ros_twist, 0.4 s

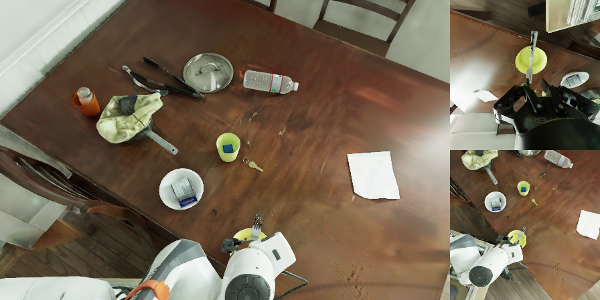R 380 159 152, 10 39 -91, -97 26 1, 34. Camera 317 -4 1011, -1 45 -89, 100 1 -1

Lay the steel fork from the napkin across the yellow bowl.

twist: {linear: {x: 0.000, y: 0.000, z: 0.000}, angular: {x: 0.00, y: 0.00, z: 0.00}}
gripper: {position: 0.034}
